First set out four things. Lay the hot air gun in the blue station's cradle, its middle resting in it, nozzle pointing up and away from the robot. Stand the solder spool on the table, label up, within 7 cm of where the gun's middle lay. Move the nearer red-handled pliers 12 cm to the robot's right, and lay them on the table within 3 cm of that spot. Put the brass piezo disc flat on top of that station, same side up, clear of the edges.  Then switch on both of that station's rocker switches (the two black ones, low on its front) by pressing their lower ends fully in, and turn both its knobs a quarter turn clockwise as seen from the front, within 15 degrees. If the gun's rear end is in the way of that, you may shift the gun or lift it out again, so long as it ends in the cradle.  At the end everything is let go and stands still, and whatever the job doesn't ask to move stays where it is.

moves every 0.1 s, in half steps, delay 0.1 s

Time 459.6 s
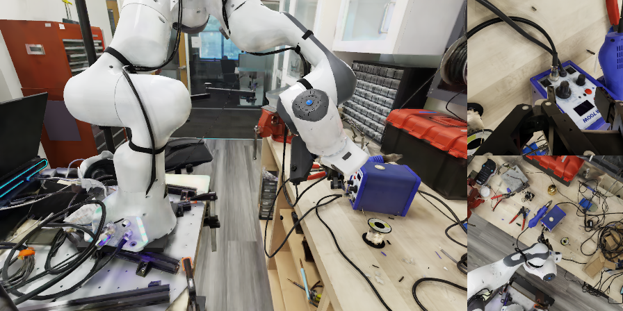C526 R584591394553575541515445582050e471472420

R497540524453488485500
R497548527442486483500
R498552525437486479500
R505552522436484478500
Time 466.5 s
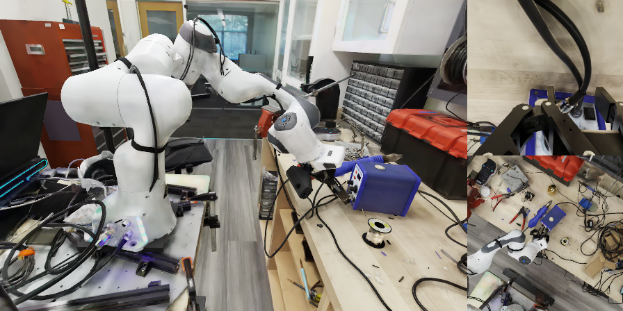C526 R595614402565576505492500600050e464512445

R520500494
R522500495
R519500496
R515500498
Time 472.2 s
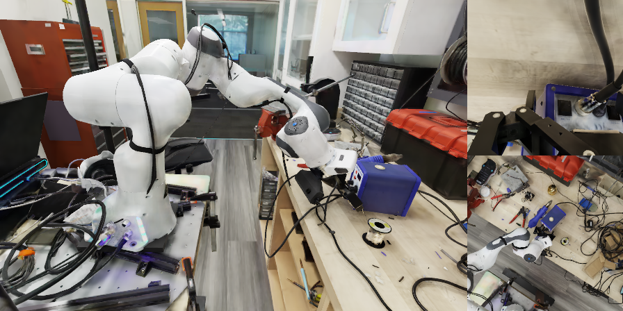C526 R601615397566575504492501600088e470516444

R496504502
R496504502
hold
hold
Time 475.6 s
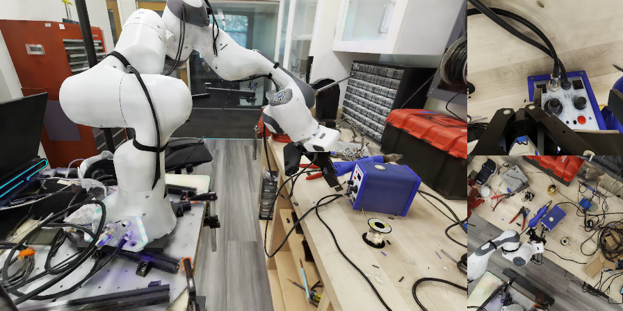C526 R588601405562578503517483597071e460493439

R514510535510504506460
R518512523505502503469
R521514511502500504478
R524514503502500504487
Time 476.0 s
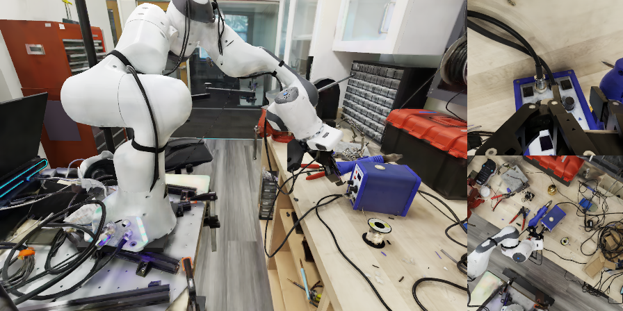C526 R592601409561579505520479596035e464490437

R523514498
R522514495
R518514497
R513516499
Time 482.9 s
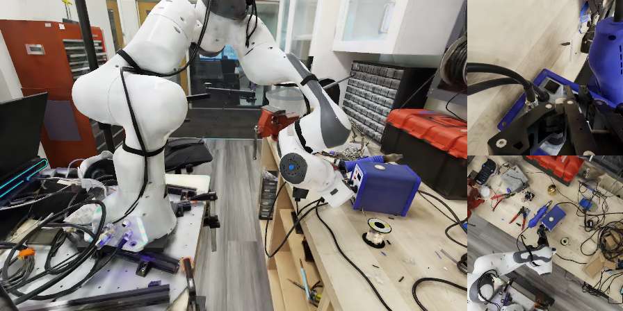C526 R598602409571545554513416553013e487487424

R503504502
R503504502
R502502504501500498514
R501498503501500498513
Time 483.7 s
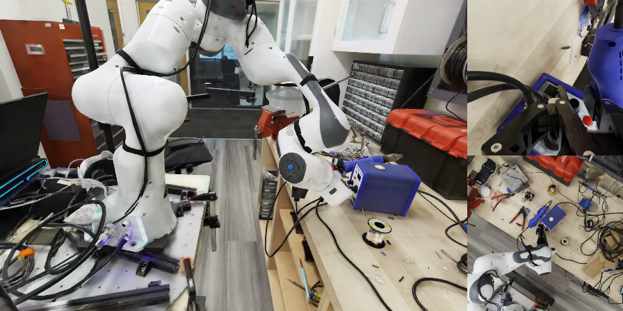C526 R597603410570547554513418555026e486486424

R474484500445502513500
R482486498434502515500
R493492496424502516500
R503498492419500515500
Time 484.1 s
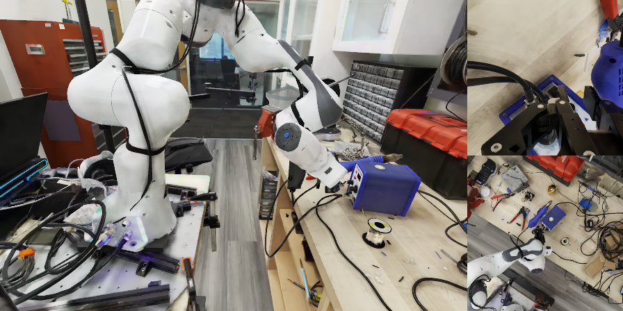C526 R593603411566564538518437576026e477481425

R515500488428502514500
R525504483437504510500
R535508477455506507500
R539508475470506502500
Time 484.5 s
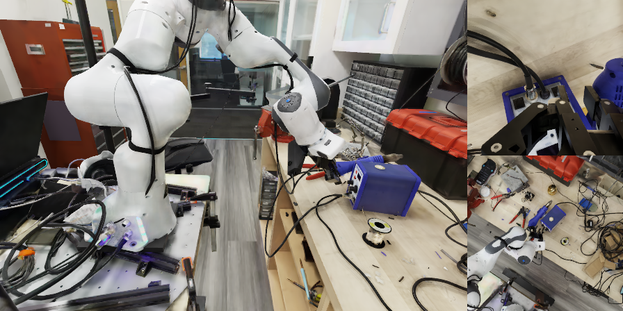C526 R592602412560579514519469593026e472482429

R541504476484506499500
R541502476491506499500
R533500481496506500500
R525500483497508501500
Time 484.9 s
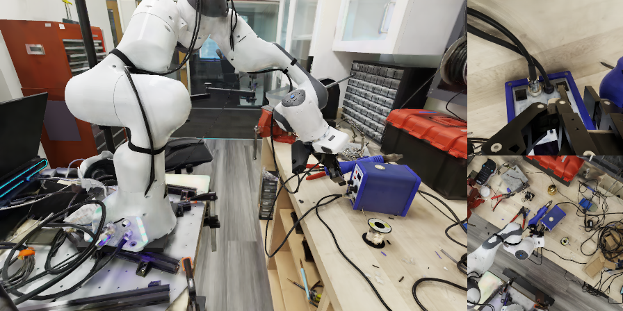C526 R595603410559580507519477596026e473485431

R518500486498508499500
R513500487498506499500
R512502489498506499500
R512502489498506499500
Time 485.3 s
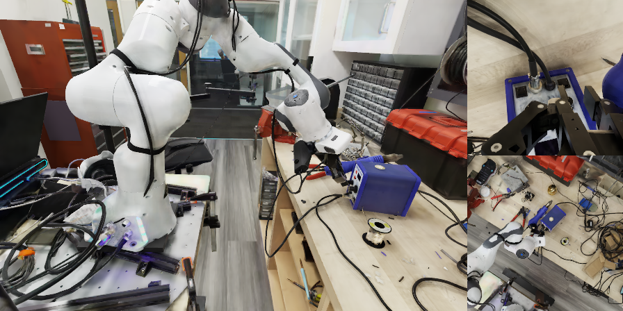C526 R597603410559580507519477595026e474486430

R512502489498506499500
R508502491
R506502494
hold
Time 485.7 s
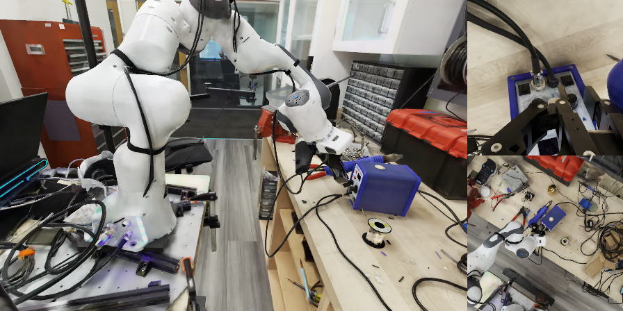C526 R598603408560580505522478595026e475486431

hold
hold
hold
hold
R497498501500500500474
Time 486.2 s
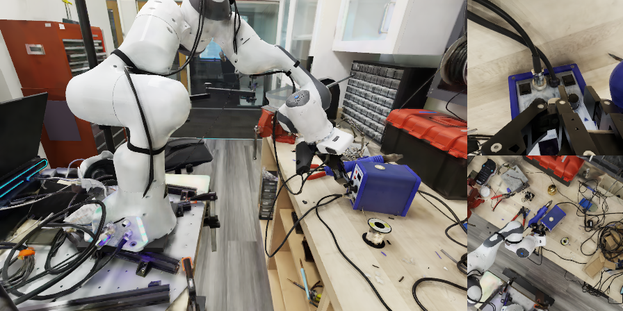C526 R598603408560580505522478595026e475487431

R497498501500500500474
R497498501500500500478
R499498502500500500487
R499498502500500500487
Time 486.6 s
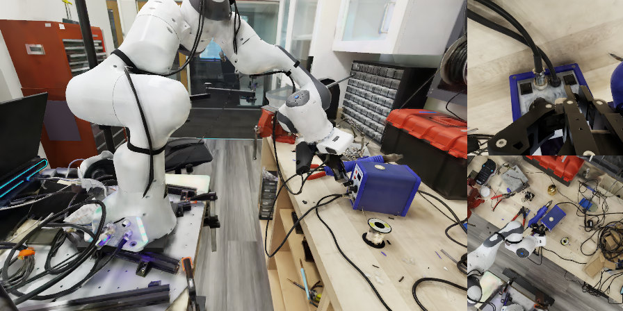C526 R598603408560580504522478595013e475487431

R499498502500500500487
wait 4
R498498503508500498490
R498498506518502497490
R498498506536502492490
R498498506550500489490
R498498503559496485490
R498498503564496484490
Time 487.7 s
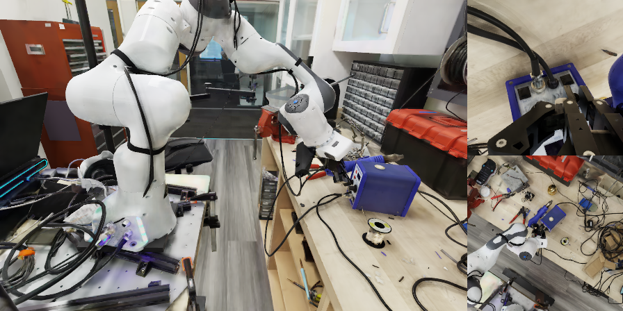C526 R599603409563577514524464590013e476486430

R498498503564496484490
R498498503566496482490
R499500502564496481490
R499500502562498480490
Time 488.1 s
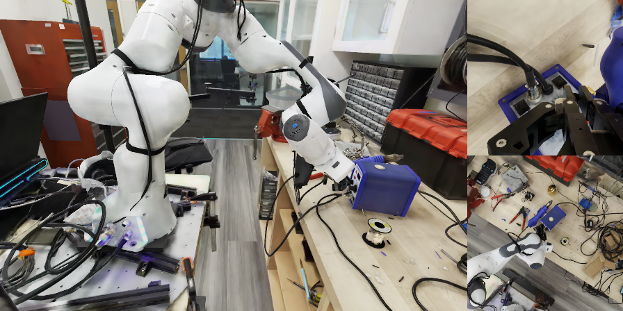C526 R599603409567564537520436574013e480484426

R499502502553498484490
R499502502543498484490
R497502501526498488490
R497504501513500491490e524500480
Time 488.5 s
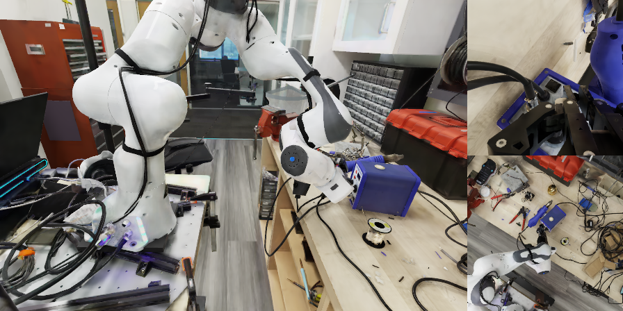C526 R599602409570548552516418555013e487483421

R497504501504500493490e515500488
R498504499502500494490
R498504499502500494490
R498504499502500494490
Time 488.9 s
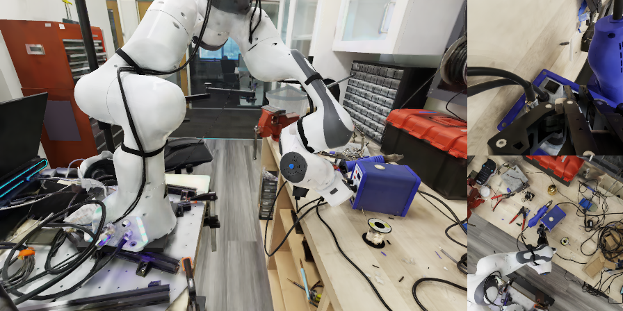C526 R599602409571546554515416552013e489483419

R498504499
R498504499
R498504499
R498504499
R497500501499500494519
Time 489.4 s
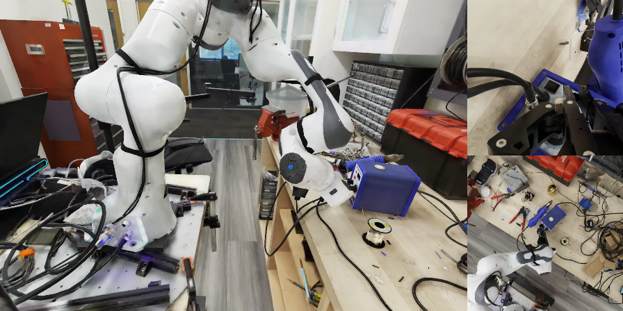C526 R599602409571545554515415551013e489483419

R496498502499500494519
R485494505495500497519
R478486501490500496511e481470486
R463474495482502498500e461448480
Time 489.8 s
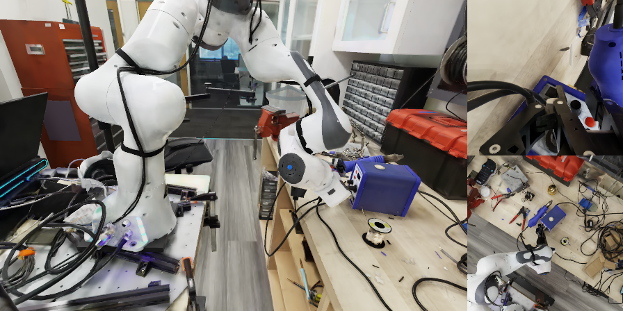C526 R597604411570546554515416552031e489482419

R448464493477502500500
R451462491460500508500
R459466486445498515500
R472470485438496520500
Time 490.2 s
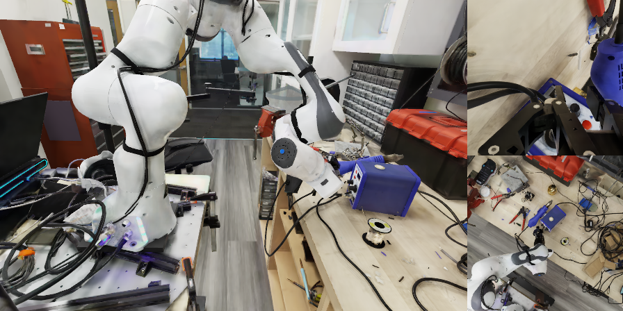C526 R592603410569557546519425564032e483477418

R485474483434494522500
R495480478433496524500
R503484473431496523500
R505490473431498523500
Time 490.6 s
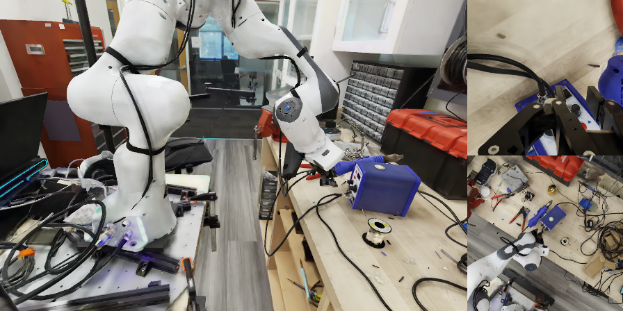C526 R587602408557578524525455586032e475473419

R503496473441500522500
R507496481453500515500
R509498478458500514500
R504498474465502511500
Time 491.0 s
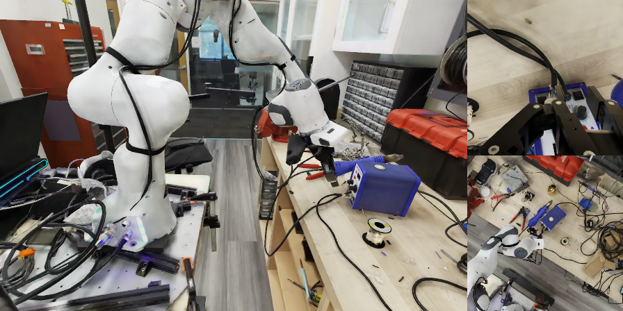C526 R588601407547588498525489596032e474475421

R494504465454502516500e435572592
R486508458441502522500
R487508457430504525500
R504502455436504516500
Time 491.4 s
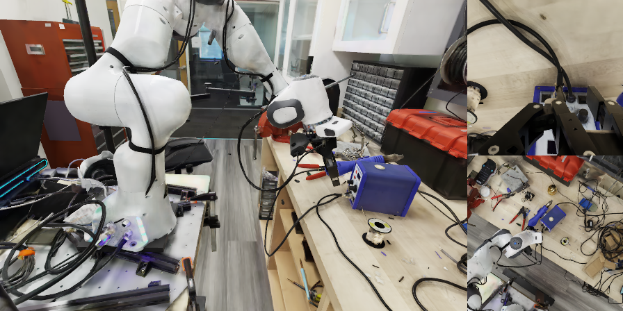C526 R586602405538591484522508597032e469480427

R523496456445504508500
R536494459463506503500
R540492463478506501500
R540490471488506500500
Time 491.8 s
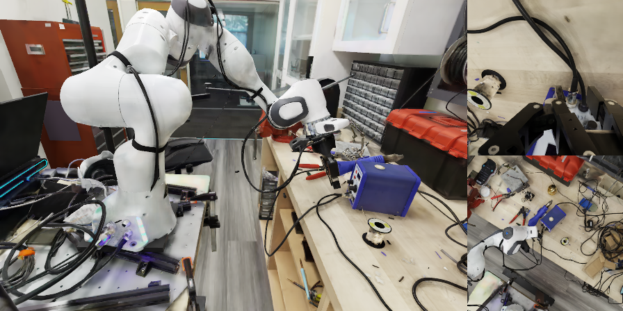C526 R587604402533587463520531593032e463494439

R538490477494506501500
R533490481496506502500
R528492485498506503500
R520492487498504503500
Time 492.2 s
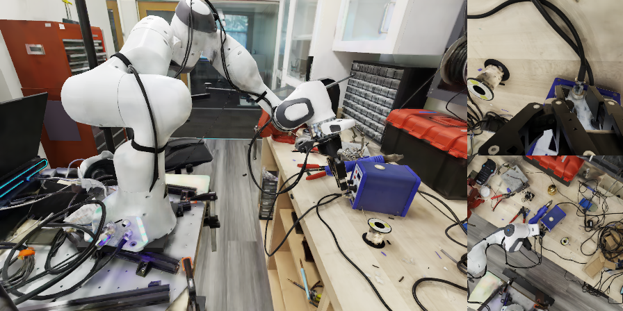C526 R592604400534586461521534592032e465498440

R515494488
R509496489
R506496490498504503500
R504498490498504503500
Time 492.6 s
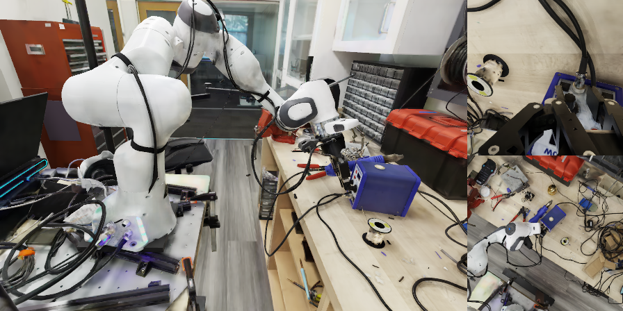C526 R594603400534586461522533592032e467498440

R502498489498504503500
R502498489498504503500
R502498489498504503500
R504496490
R504494493
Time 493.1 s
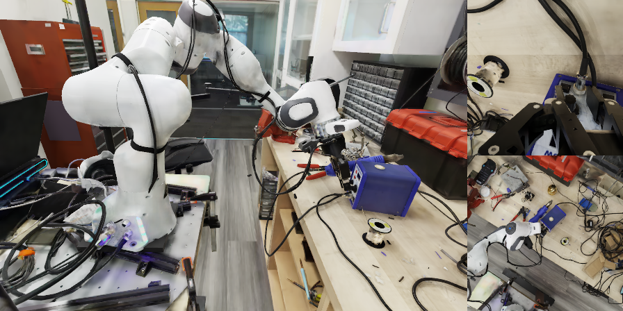C526 R594604400532586460522534591032e467499440

R503494495
R501496498
hold
hold
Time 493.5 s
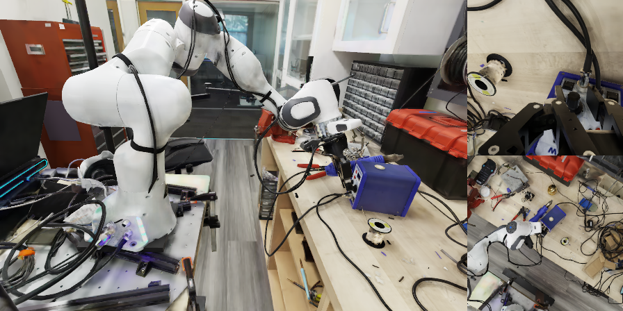C526 R595603399532586459523535591032e468500440

hold
hold
R497500501500500500468
R497500501500500500468
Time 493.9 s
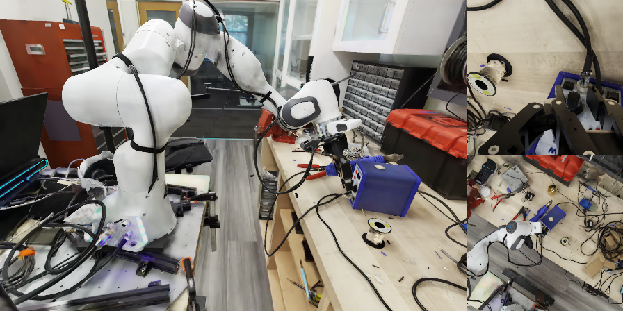C526 R595603399532586459523535591030e468500441

R497500501500500500472
R497500501500500500481
R497500501500500500483
R497500501500500500483
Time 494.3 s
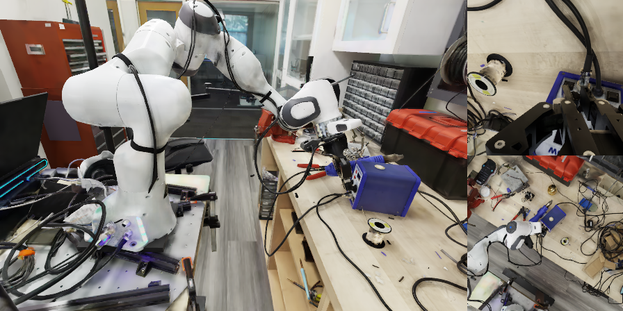C526 R595603399532586459523535591017e468500440

R497500501500500500483
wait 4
R499500502508500498490
R501500506517500496490
R501500506534500491490
R501500506551500487490
R501500506563498486490
R503500507568498486490
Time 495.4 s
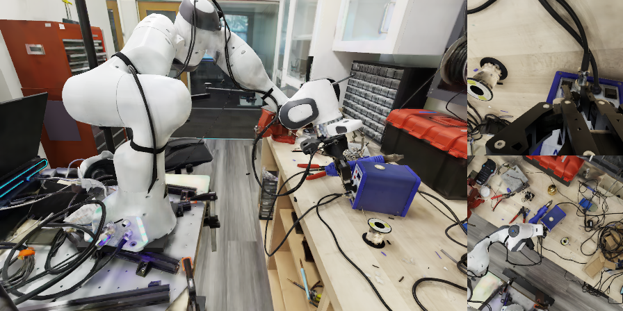C526 R595603399535588469525523594017e470494437

R503500507571498485490
R503500507570498487490
R503500507568498486490e580410350
R503500507563498486490
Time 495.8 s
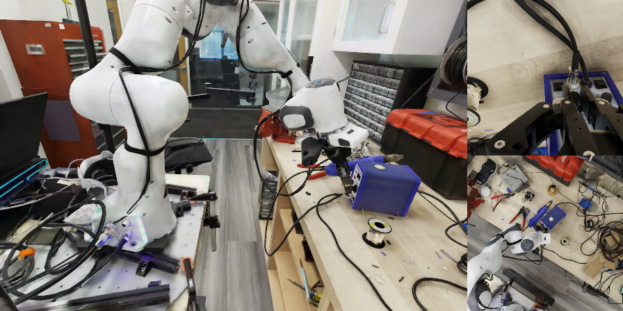C526 R595603399543591499526489596017e481477419

R503502507560498483490
R503502507557498484490
R503502507557498484490
R503502507558498482490
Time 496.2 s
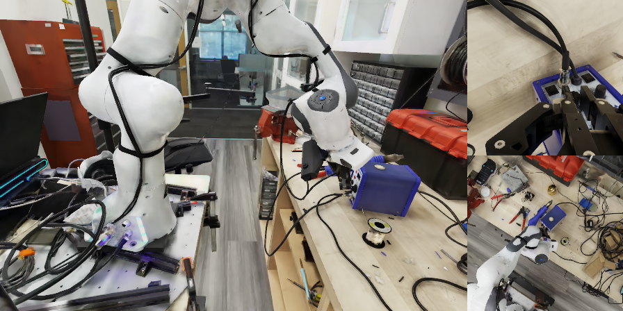C526 R595602399548583527524458587017e487470405

R503504507558498482490
R503504507558498482490
R503506507557498481490
R503506507557500481490
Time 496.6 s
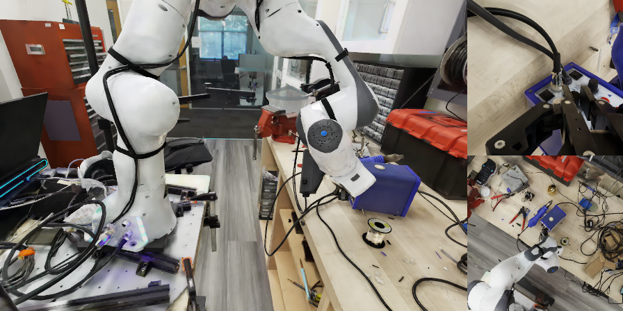C526 R595602399553567551520431570017e492470398

R503506507555500480490
R503508507555502480490
R503508507547502482490
R503510507538502484490
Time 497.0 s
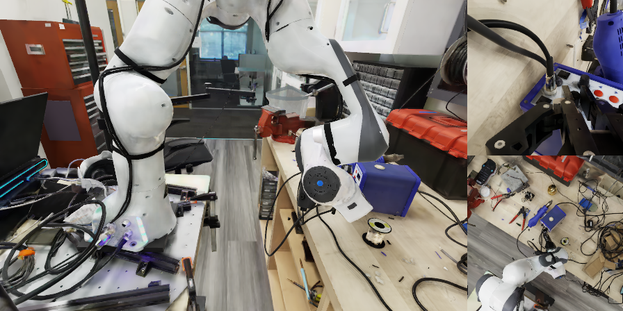C526 R595602399558545568514412546017e501474393

R504510505522502488490
R504510505510500492490
R504510505502500494490
R504510505499500494490
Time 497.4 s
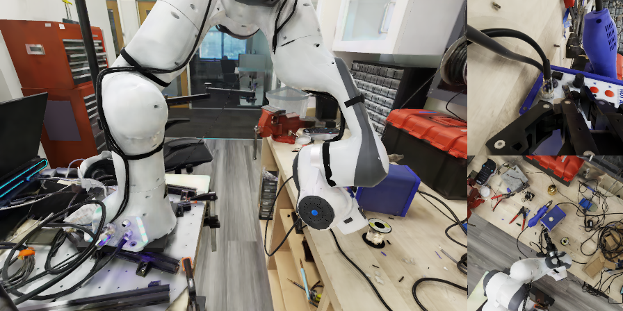C526 R595602400559533573511406533017e506479391

R504510505499500494490
R504510505499500494490
R504510505499500494490
R504510505497500493490
R504510505497500493490
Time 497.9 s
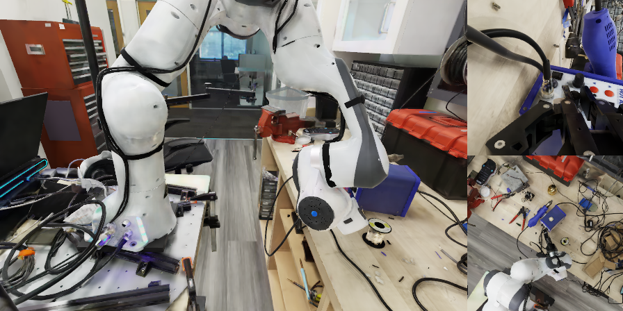C526 R595602400559533573511406533017e506479390

R504510505496500495490
R504510505496500495515
R504510505498500496515
R504510505498502496515
R508508495498502496508
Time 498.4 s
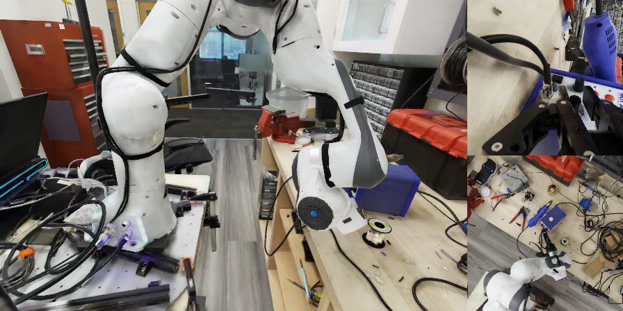C526 R594603401559532574510406533028e506479390

R512502484
R512498481
R510498485
R506498490
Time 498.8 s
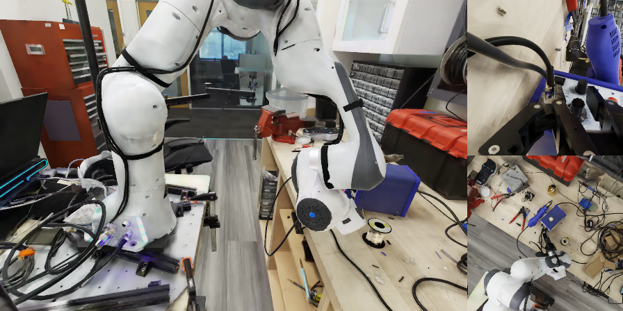C526 R595603401560532574508406534031e507480391

R503498495
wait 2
R489498503
R481496504
R467492508
R454488509502502501500
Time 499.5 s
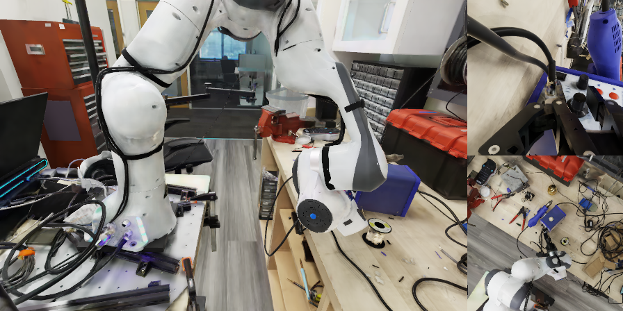C526 R595604400560532573508406534031e507480390

R441460500488502504500
R430434491472502506500
R428412483461502509500
R427394485460502510500
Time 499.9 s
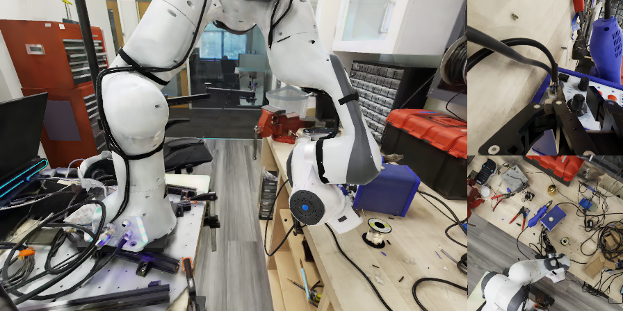C526 R591602398561540569511410542032e502474390

R429396489466500509540
R431408490471500508540
R439430492480500506540
R447448495485498505540
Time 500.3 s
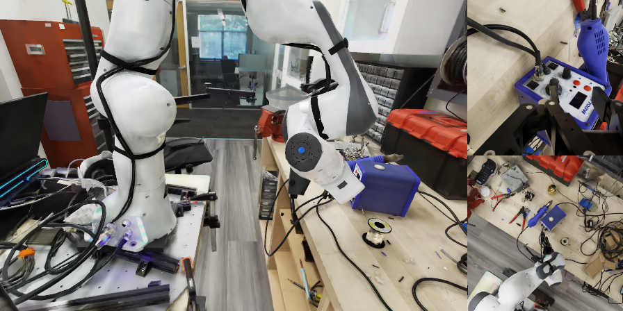C526 R585590394560555558515421559048e484459384

R458468499492498505536
R466482502496496502528
R473490505499496502519
R475496506499496502510
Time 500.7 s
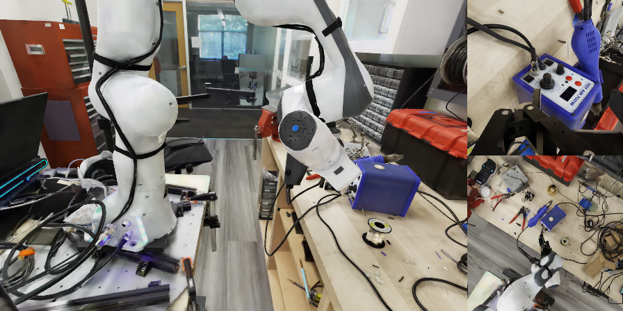C526 R582585393560558555517423562082e477454378

R478496505
R480496506
R483494504
R489494503
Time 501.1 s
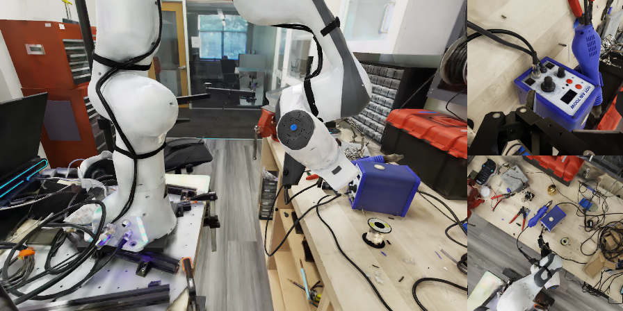C526 R581585394559559556516424563088e476454377

R494494501
hold
hold
hold
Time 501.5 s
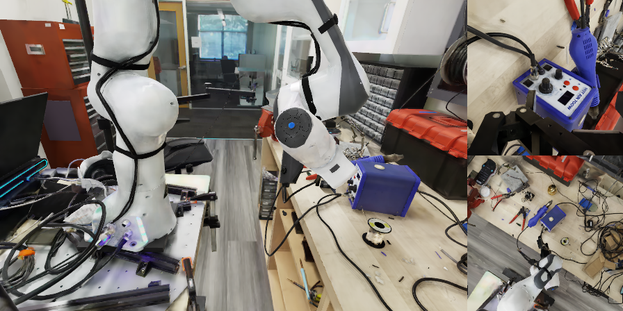C526 R579584394558558556516424563088e475453376

hold
R503504499
R503504499
R503504499
R503504499
R503504499
R503504499
R503504499
R503504499
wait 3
